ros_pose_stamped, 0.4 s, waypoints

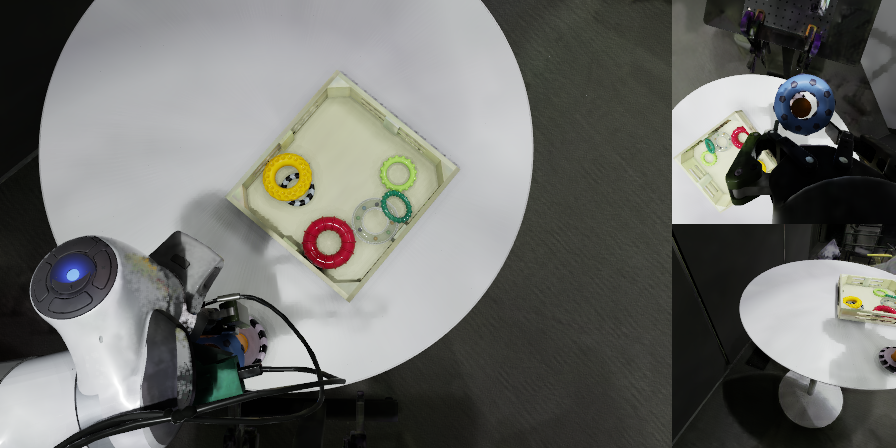R 424 98 214, -21 -8 -97, -26 97 -2, 82. Camera 496 -78 963, 12 0 -99, 4 -100 0
pose: {position: {x: 0.4244, y: 0.0982, z: 0.2138}, orientation: {x: 0.129, y: -0.985, z: 0.025, w: 0.112}}
gripper: {position: 0.0820}

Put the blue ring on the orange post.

pose: {position: {x: 0.4292, y: 0.0975, z: 0.1090}, orientation: {x: 0.129, y: -0.986, z: 0.021, w: 0.108}}
gripper: {position: 0.0429}
